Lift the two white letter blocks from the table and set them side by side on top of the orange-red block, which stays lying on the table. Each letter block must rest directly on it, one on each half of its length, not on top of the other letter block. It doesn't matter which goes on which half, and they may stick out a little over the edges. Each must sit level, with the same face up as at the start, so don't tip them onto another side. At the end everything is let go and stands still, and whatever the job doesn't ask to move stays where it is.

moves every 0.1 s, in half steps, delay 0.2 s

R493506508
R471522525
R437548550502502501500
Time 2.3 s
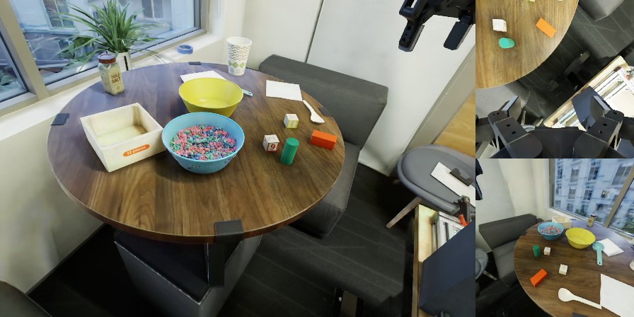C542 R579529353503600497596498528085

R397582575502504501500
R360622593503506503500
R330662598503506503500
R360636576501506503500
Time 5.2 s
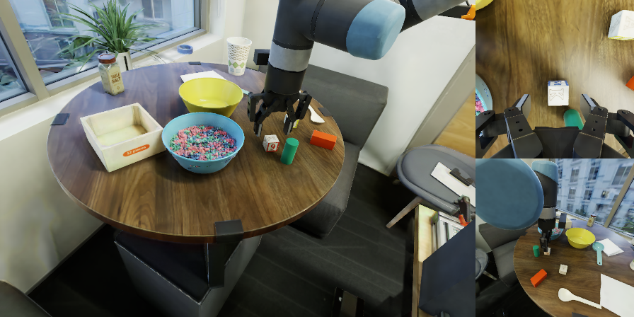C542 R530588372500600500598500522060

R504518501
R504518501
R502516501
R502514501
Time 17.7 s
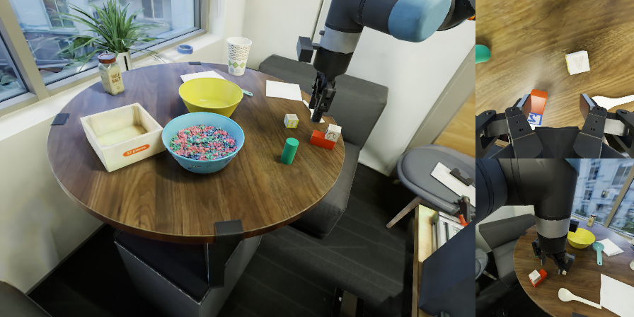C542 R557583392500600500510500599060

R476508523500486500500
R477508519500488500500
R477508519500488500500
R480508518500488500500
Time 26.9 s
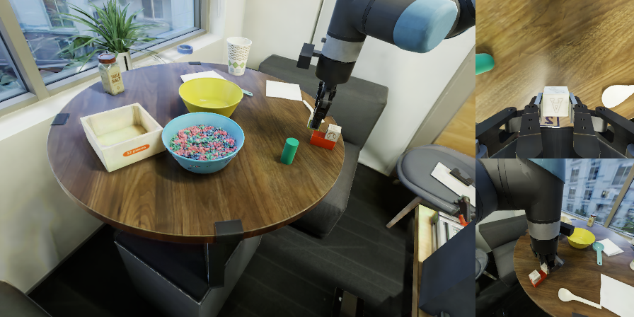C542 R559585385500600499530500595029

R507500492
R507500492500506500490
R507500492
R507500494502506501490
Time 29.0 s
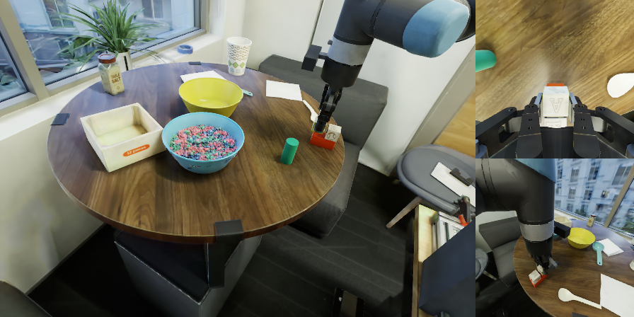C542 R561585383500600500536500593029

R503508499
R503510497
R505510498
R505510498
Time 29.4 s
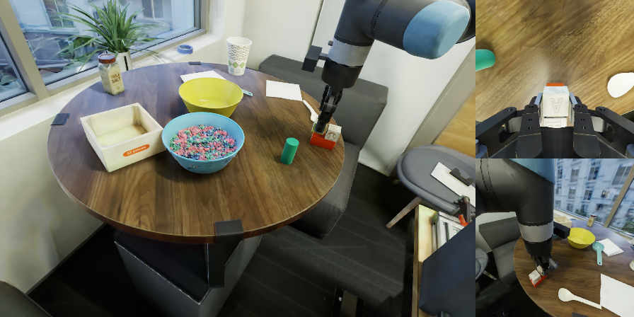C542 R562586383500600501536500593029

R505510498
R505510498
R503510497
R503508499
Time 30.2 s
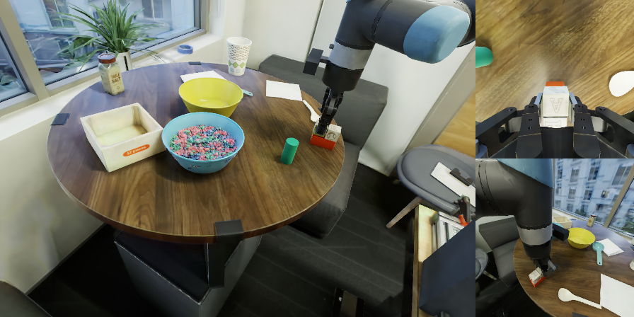C542 R562587383500600501536499593029

hold
hold
hold
R500500500500502500540
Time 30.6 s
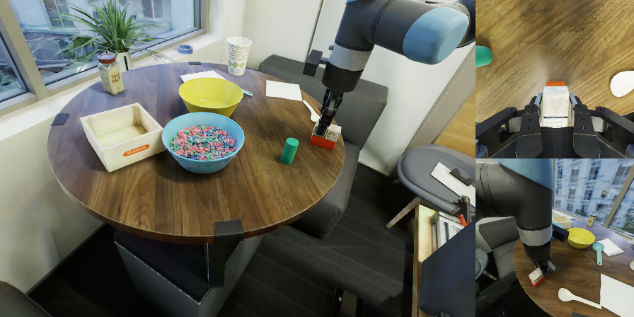C542 R563588382500600500536500593029

R500498500500502500540
R500498500500502500540
R500498500500500500540
R500486500500500500540
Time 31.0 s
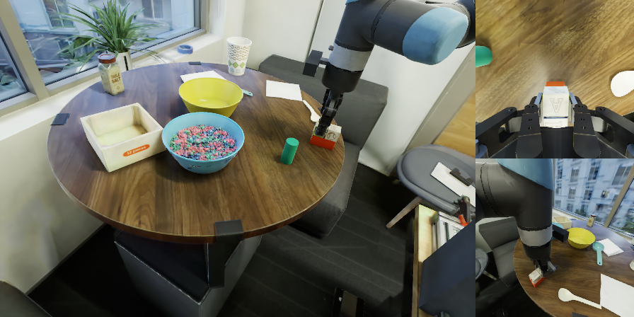C542 R563588382500600500536500593030

R500474500500500500540
R499462502499500502524
R499454502499500502516
R499450504499500502516
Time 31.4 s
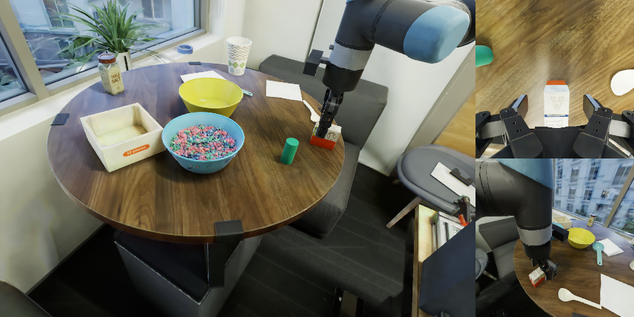C542 R563586382501600500536500593069

R497450503500500500508
R497450503
R497448503
R497448501
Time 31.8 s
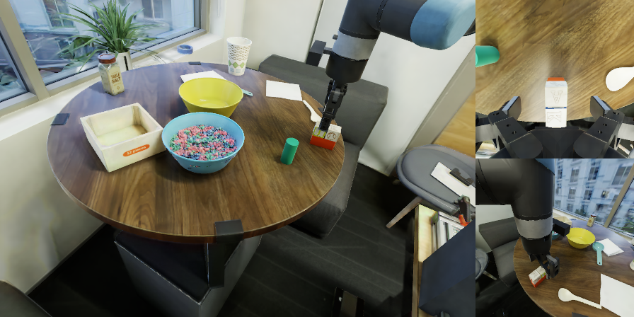C542 R563581382500600499537501593085

R499446502
R499446502
R499446502
R499446502
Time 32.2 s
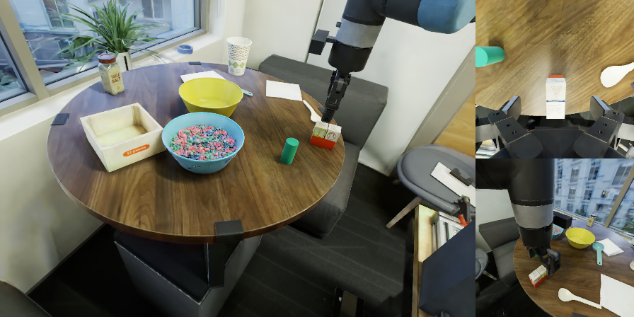C542 R563575382501600499537501593085

R497450501
R497462501
R497474501
R499484502
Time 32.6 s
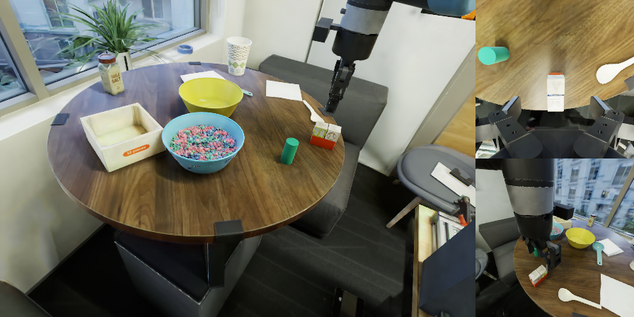C542 R563570382501600499537501593085

R499490502
R499494502
R499496502
hold
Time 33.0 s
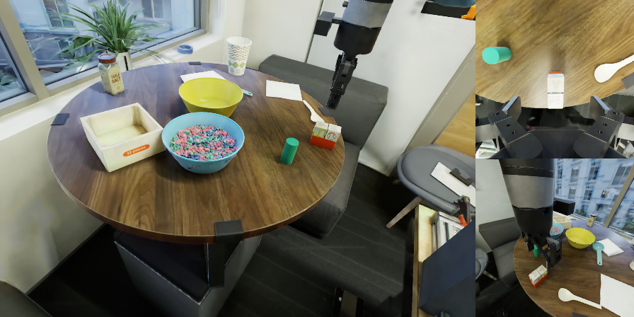C542 R563568382500600499537501593085

hold
hold
hold
hold
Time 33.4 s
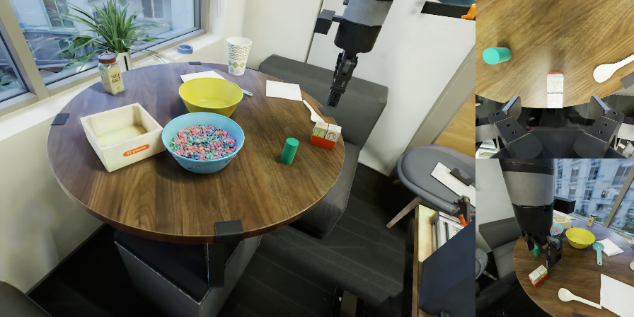C542 R563567382500600500537500593085

hold
hold
hold
hold
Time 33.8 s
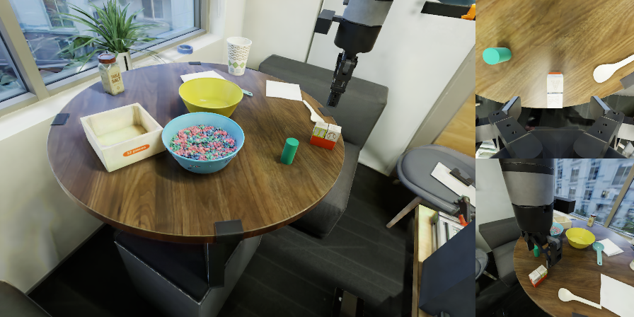C542 R563567382500600500536500593085

hold
hold
hold
hold
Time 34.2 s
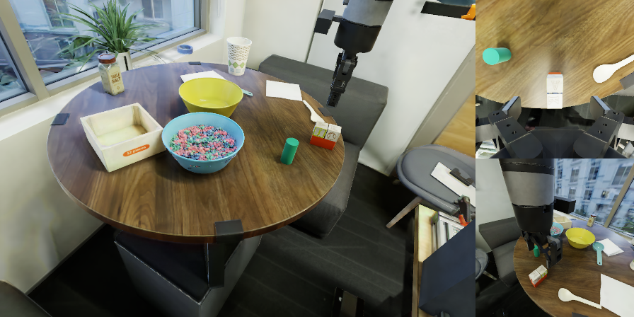C542 R563567382500600500536500593085

hold
hold
hold
hold
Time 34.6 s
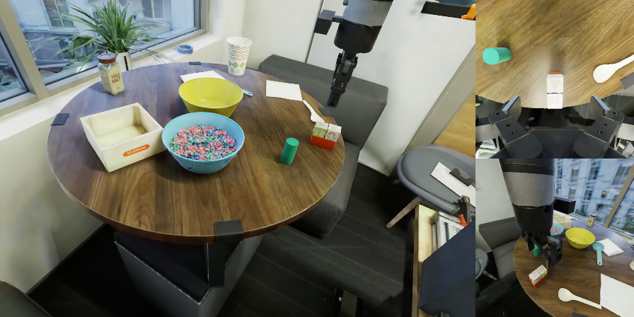C542 R563568382500600500536500593085

done
